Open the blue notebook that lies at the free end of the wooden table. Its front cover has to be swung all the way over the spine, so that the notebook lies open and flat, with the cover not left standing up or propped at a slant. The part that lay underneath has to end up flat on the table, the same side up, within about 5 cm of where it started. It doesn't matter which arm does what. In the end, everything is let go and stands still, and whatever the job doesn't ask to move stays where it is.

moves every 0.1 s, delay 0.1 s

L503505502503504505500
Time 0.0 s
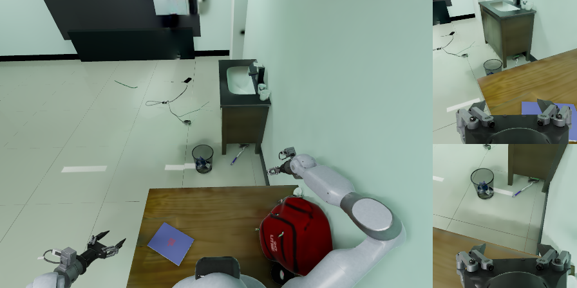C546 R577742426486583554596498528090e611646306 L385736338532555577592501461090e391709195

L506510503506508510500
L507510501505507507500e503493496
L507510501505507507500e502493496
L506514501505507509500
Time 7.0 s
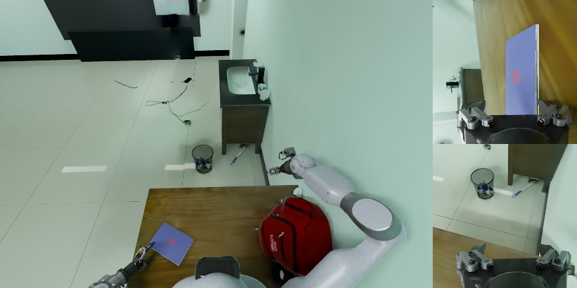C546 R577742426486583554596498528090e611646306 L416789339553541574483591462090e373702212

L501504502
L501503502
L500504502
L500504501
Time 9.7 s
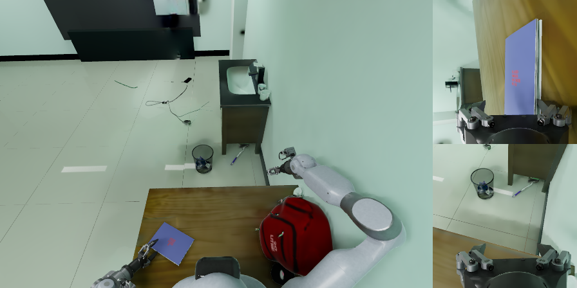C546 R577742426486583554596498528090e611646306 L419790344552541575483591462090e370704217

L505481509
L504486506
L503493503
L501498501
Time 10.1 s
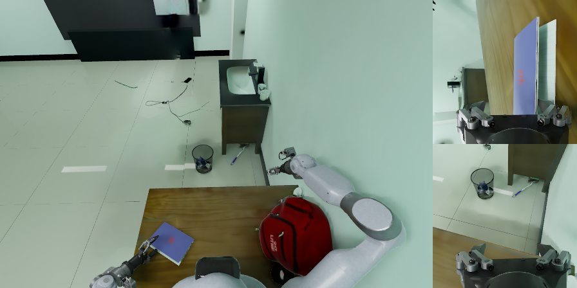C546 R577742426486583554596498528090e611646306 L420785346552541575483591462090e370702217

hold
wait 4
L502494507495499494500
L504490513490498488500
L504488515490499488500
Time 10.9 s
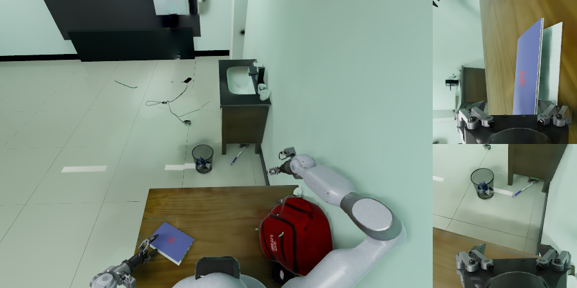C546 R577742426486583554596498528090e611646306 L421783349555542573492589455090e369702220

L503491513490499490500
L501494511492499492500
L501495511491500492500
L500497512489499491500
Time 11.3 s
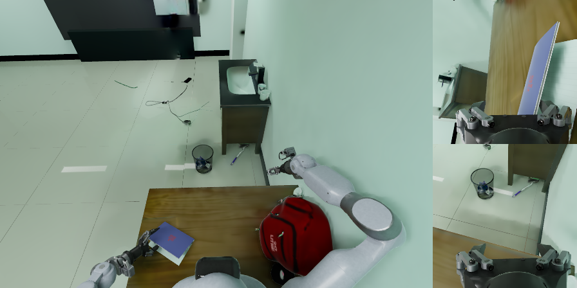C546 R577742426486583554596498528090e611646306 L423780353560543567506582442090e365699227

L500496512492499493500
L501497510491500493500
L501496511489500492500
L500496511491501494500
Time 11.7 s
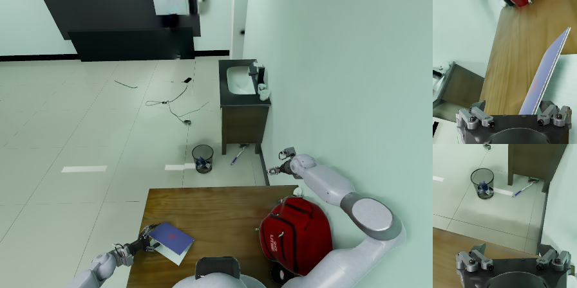C546 R577742426486583554596498528090e611646306 L425777359566546560516570430090e361696237

L500497510490501494500
L500497512488501493500
L500497512490501494500
L499498511490501495500
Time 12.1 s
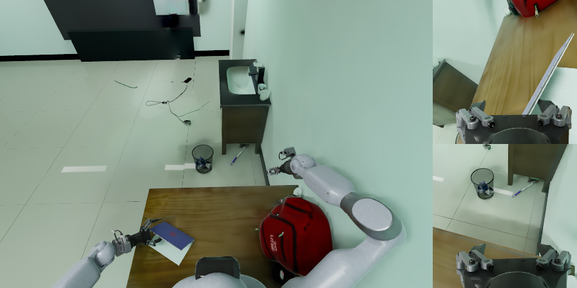C546 R577742426486583554596498528090e611646306 L426776362571547553520557421090e359693246

L500497512489501494500
L500496513491501495500
L500499513490502495500
L501500513489502494500
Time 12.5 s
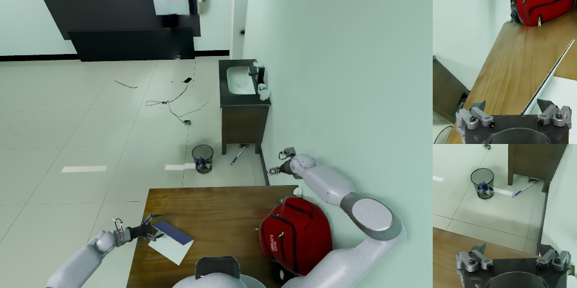C546 R577742426486583554596498528090e611646306 L428774366576548543523542412090e358690257

L501501513490502494500
L501504511489501494500
L502505512489502494500
L502505513490502494500
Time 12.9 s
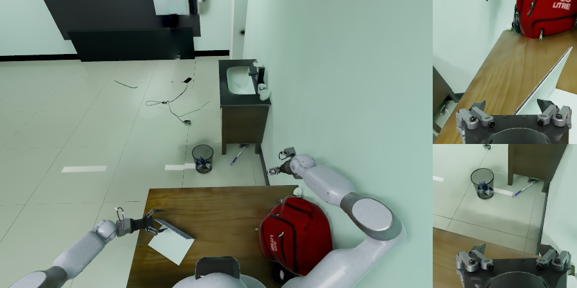C546 R577742426486583554596498528090e611646306 L431772372582546534524526406090e359686271

L499506508494501497500
L499507506494501497500
L502506508491501494500
L503507512491502493500
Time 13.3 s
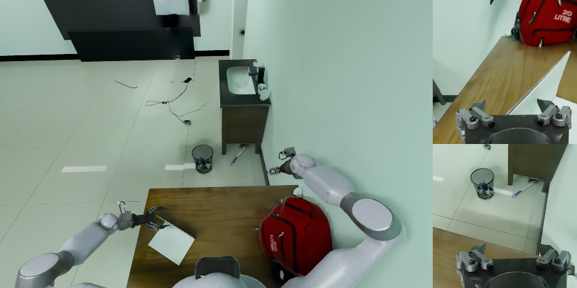C546 R577742426486583554596498528090e611646306 L433773376587541526523512403090e361685284

L500507509494501496500e505509520
L500509509494501497500e505512517
L503507511493501494500
L504509513493501494500
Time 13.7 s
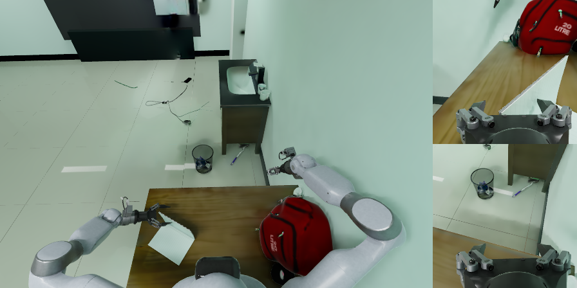C546 R577742426486583554596498528090e611646306 L435775380591536520522501402090e365688294

L502509511493501495500
L502510511494500496500
L503511512494500497500
L503511511493500497500
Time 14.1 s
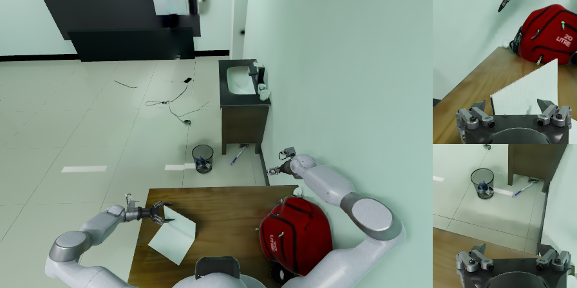C546 R577742426486583554596498528090e611646306 L437778383593533517521492403090e369691303

L503510511494499497500
L501508508496499498500
L501510507496499499500
L502511509495499500500
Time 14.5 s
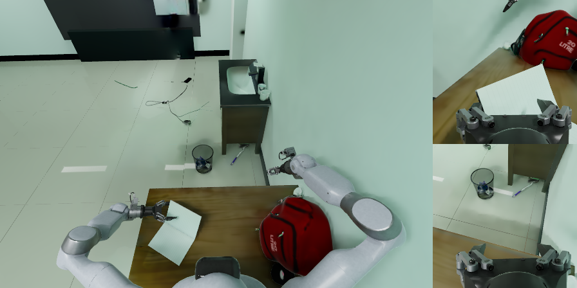C546 R577742426486583554596498528090e611646306 L439781387594530516521484404090e373695308

L504512509494498500500
L504511510494498499500
L502508507496499499500
L501509506495498500500e508500512
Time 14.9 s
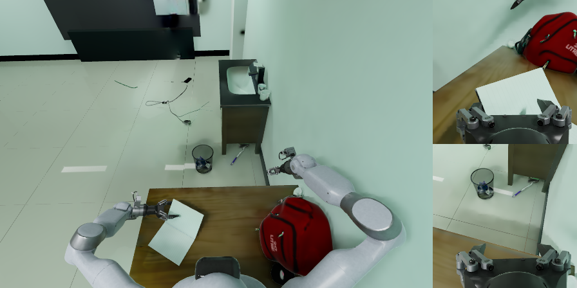C546 R577742426486583554596498528090e611646306 L441785390594531515523477405090e376698313

L500509506494497501500e508498512
L501512504494498502500
L500510506495498501500
L500509505495498500500
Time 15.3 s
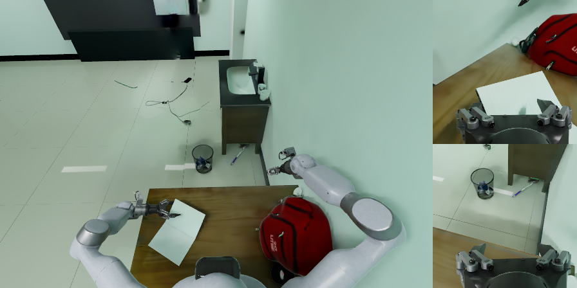C546 R577742426486583554596498528090e611646306 L442788393593532516526470408090e379698316

L500508504496498500500
L501507503496499501500e507498509
L501506503496499501500e508497510
L500507502496499501500
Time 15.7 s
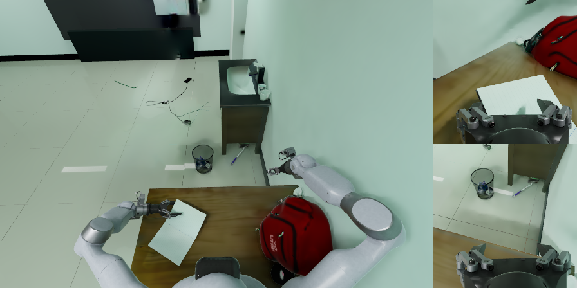C546 R577742426486583554596498528090e611646306 L443790394593533516529464411090e381699318

L498507502497498501500
L499506501497499501500
L499506501497499500500
L500506501497499500500
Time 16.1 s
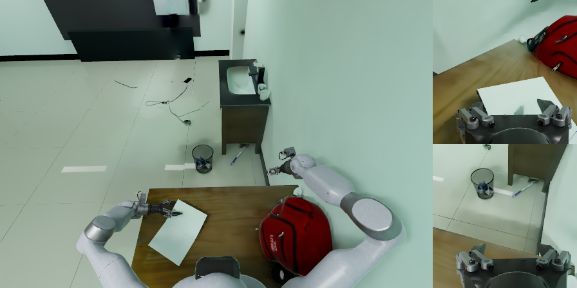C546 R577742426486583554596498528090e611646306 L443792395592534517530461413090e383699320

L499507501497499501500e506499507
L500505502497499501500e507497508
L499506501497499501500
L498505501497499500500
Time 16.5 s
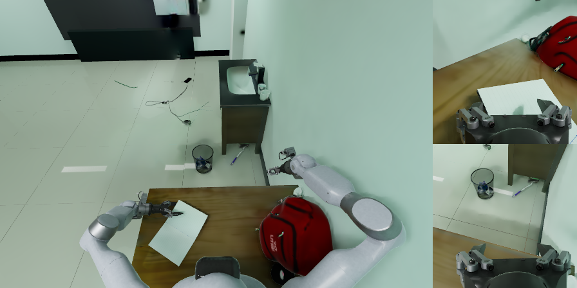C546 R577742426486583554596498528090e611646306 L444794396592535517532458415090e384699322

L499506502497499500500
L500506502497498501500
L500504502
Le504498505
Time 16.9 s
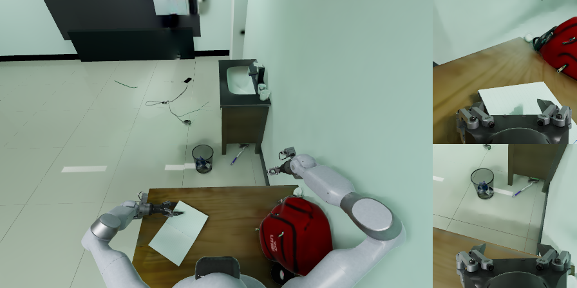C546 R577742426486583554596498528090e611646306 L444795397592536518534455417090e385700323

L499501499e504498505
L499502498
hold
hold
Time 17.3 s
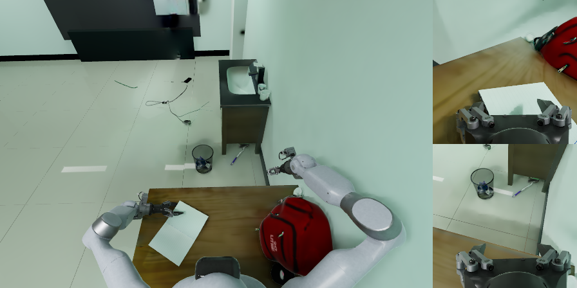C546 R577742426486583554596498528090e611646306 L444796397591537518534455417090e386699324

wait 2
L496500502
L492500504499499500500
L487501505499496500500
L485500505500494500500
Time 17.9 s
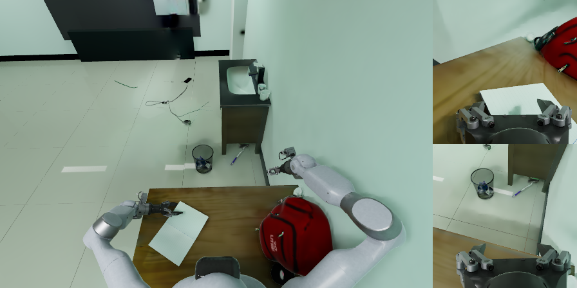C546 R577742426486583554596498528090e611646306 L441796398591537520536454419090e385699323

L483500504500492500500
L484499502500492500500
L489499501500494500500
L487492496
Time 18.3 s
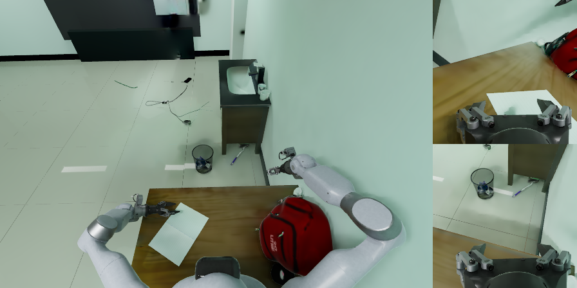C546 R577742426486583554596498528090e611646306 L436796399589537528543454422090e382697320

L484485492e493486494
L479473485e486474485
L480466478
L482459475
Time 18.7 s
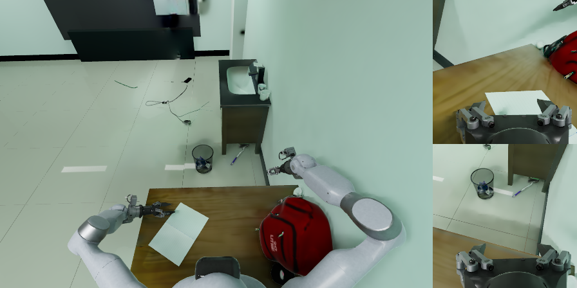C546 R577742426486583554596498528090e611646306 L428787393589537528544454422090e377689314

L487458474
L492463479
L495470483
L498484491e491495479
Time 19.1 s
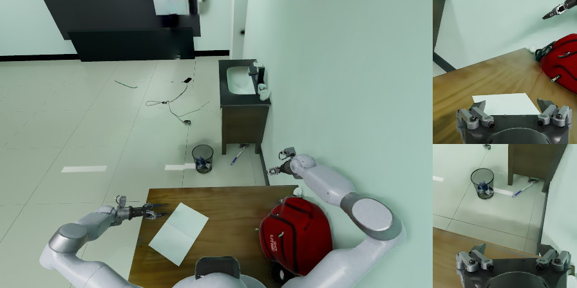C546 R577742426486583554596498528090e611646306 L424773385589537528543454422090e370679303

L499494497e495502490
L501498501
hold
hold
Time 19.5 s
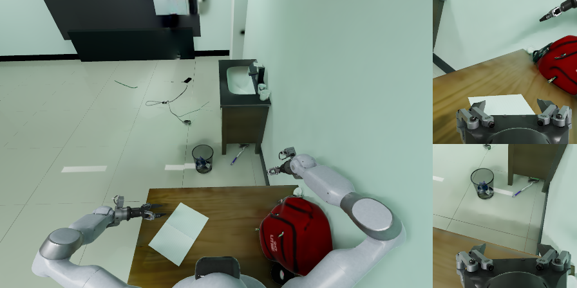C546 R577742426486583554596498528090e611646306 L424771384589537528543454423090e368678299

hold
hold
hold
hold
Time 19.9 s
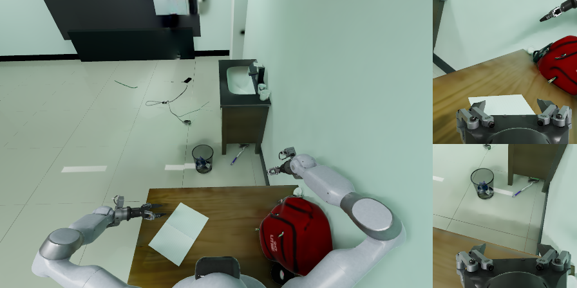C546 R577742426486583554596498528090e611646306 L424771384589537528544454423090e368678299

hold
hold
hold
hold
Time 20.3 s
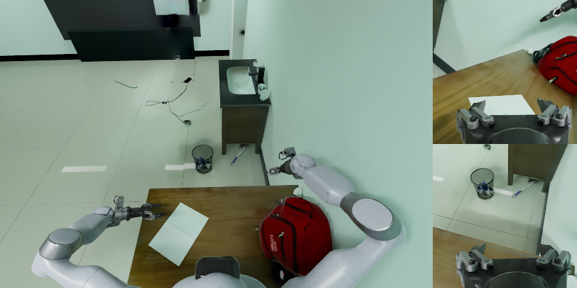C546 R577742426486583554596498528090e611646306 L424771384589537528544454423090e368678299

hold
hold
hold
hold
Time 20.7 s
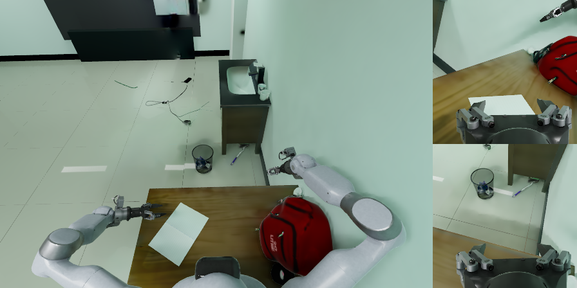C546 R577742426486583554596498528090e611646306 L424771384589537528544454423090e368678299

done
